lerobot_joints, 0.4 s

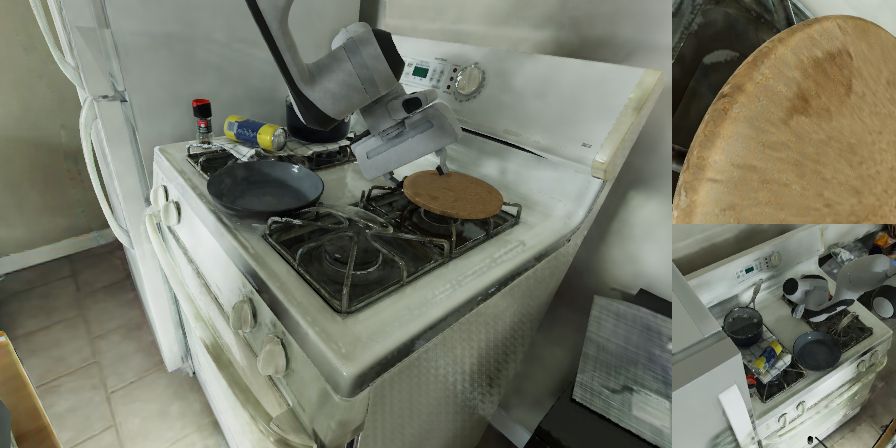R joints 7 52 1 -84 -55 133 69, 733 21 60, 24 -56 -79, 31 -73 61, 77. Camera 222 -355 323, 54 66 -53, 79 -61 6
{"j1.pos": 6.6, "j2.pos": 52.4, "j3.pos": 1.0, "j4.pos": -84.2, "j5.pos": -55.5, "j6.pos": 133.3, "j7.pos": 69.5, "grip.pos": 98}

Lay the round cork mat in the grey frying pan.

{"j1.pos": 5.8, "j2.pos": 55.5, "j3.pos": 0.5, "j4.pos": -81.0, "j5.pos": -55.7, "j6.pos": 134.4, "j7.pos": 67.8, "grip.pos": 99}
